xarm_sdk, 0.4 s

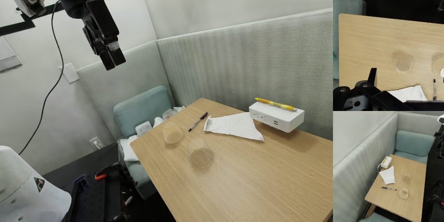R 349 -9 395, -2 -16 -99, -29 95 -15, 88. Camera 364 -385 447, 12 87 -47, 89 -31 -34
arm.set_servo_cartesian([349.0, -9.5, 395.2, -171.5, -3.6, -163.8])
arm.set_gripper_position(850)

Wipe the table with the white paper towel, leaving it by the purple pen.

arm.set_servo_cartesian([500.5, 30.8, 322.9, -176.5, -3.1, -158.4])
